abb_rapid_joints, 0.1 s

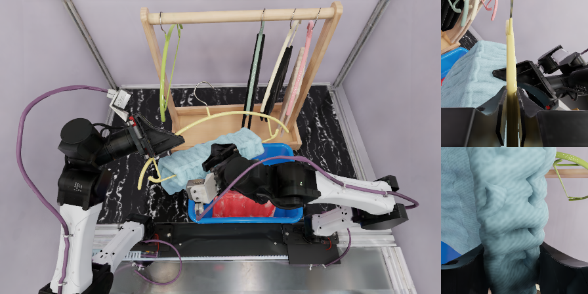R joints 85 79 95 -47 31 -58, 138 39 387, 57 69 -43, 46 16 87, 46. L joints -11 47 78 -29 54 -47, 141 127 472, 44 -90 1, -64 -30 71, 11. Camera -165 22 957, 50 0 -87, -1 -100 -1
T_ROB_R: MoveAbsJ [85.0,79.1,94.6,-46.5,30.8,-57.8], vmax, fine, tool0;
T_ROB_R: g_MoveTo 45.8;
T_ROB_L: MoveAbsJ [-10.8,47.1,78.0,-29.5,53.7,-46.9], vmax, fine, tool0;
T_ROB_L: g_MoveTo 11.1;

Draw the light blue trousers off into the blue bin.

T_ROB_R: MoveAbsJ [89.6,74.9,88.8,-41.3,38.7,-60.0], vmax, fine, tool0;
T_ROB_R: g_MoveTo 0.0;
T_ROB_L: MoveAbsJ [-9.6,45.3,73.2,-27.6,54.2,-57.5], vmax, fine, tool0;
T_ROB_L: g_MoveTo 0.0;
